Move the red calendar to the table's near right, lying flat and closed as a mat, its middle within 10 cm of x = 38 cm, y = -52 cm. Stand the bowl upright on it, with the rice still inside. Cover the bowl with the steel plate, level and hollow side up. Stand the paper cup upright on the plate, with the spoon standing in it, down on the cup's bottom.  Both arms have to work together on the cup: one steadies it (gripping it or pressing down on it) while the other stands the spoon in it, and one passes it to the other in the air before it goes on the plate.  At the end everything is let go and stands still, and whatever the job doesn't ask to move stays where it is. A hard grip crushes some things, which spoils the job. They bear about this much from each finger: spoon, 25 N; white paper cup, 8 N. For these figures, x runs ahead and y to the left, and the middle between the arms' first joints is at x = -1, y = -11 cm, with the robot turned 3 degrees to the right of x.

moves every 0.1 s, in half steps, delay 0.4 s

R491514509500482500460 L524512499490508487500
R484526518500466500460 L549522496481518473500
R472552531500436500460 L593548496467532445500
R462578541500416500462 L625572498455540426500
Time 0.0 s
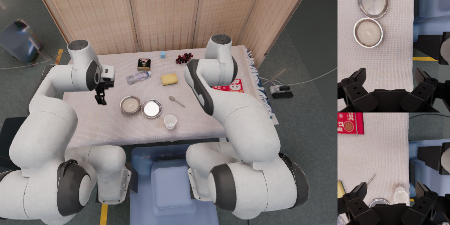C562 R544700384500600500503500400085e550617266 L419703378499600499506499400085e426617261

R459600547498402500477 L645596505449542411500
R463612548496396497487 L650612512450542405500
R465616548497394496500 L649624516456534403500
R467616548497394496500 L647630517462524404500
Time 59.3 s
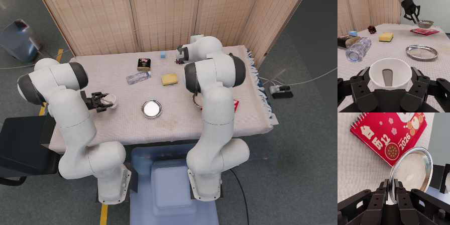C562 R552756424516583446521444420010e539634360 L406759409587527540542500409068e399636352

R563534496496472501490
R536532499494482499490
R522526503494488499490
R517522508494490499490
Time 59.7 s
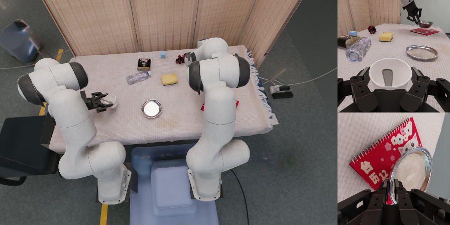C562 R572760424528583451539444427010e542634360 L406759409587527540542500409068e399636352

R517516510494492499490
R517510510496492499490
R517506510496492497490
R517504510496492499490
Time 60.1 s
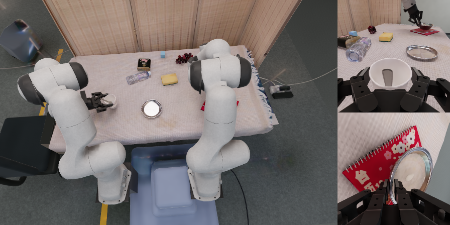C562 R576764422530583453544444430010e543634361 L406759409587527540542500409068e399636352

R517504508494492497490
R513504508496494499490
R511504508
R507504509
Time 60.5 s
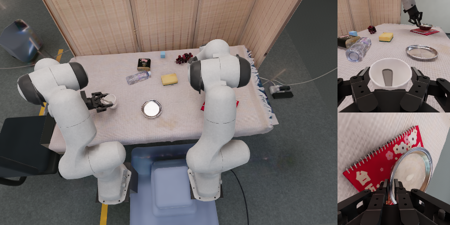C562 R576765422531583453545444430010e543635361 L406759409587527540542500409068e399636352

R505500507
R501498504
hold
hold
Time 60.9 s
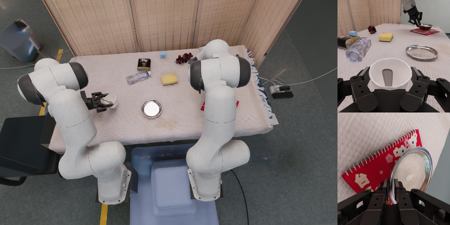C562 R578766423533582453547443432010e543635362 L406759409587527540542500409068e399636352

R496498497
R498498498
hold
hold
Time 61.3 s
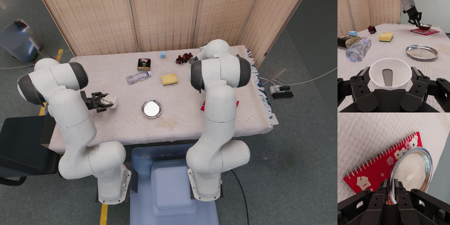C562 R578766424533582453547443433010e544636363 L406759409587527540542500409068e399636352

hold
R500498498500500500520
R500498498500500500520
R500498498500500500520
R500500500500500500509
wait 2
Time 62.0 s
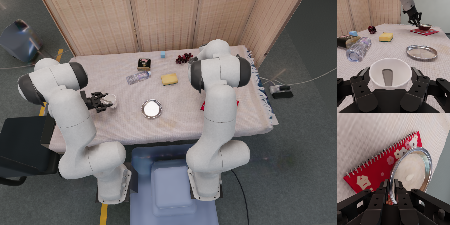C562 R578766424533582453547442433016e544636363 L406759409587527540542500409068e399636352

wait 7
R498498500
R498496502
R493486507
R490476513
R483460522
R476446529
R443442531504514501500
R414440527510528503500
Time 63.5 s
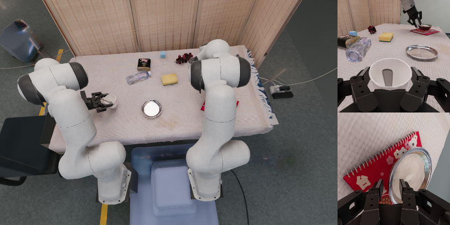C562 R578765424533582453547442433030e544636363 L406759409587527540542500409068e399636352

R367454517513548506500
R334466506513560508500
R315480498511568509500
R308490491509570509500
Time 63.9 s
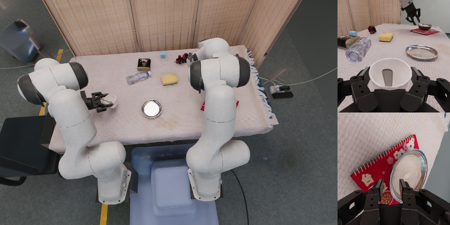C562 R576760428533581452545442432030e543636363 L406759409587527540542500409068e399636352

R310498487503572508500
R313502483499572508500
R315506484495574509500
R317510484491574509500
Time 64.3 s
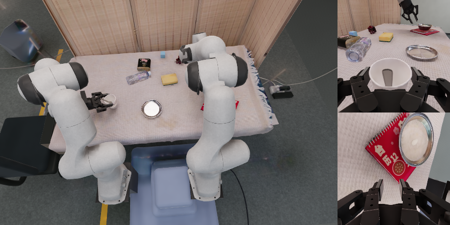C562 R554756430518585451526448419030e540635361 L406759409587527540542500409068e399636352

R319518484487572508500
R319526482481572508500
R319538480477570507500
R321546480475570507500
